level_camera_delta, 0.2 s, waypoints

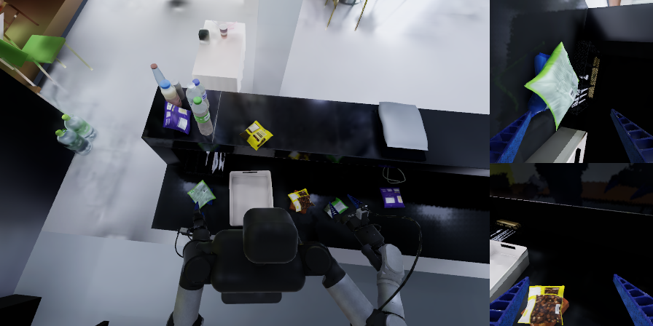R 476 979 189, -36 28 89, 93 3 36, 103. L -240 1164 173, -25 45 86, -15 -89 43, 103. Camera 1281, 1 93 36, 100 -1 0

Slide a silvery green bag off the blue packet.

L513507490497489488501
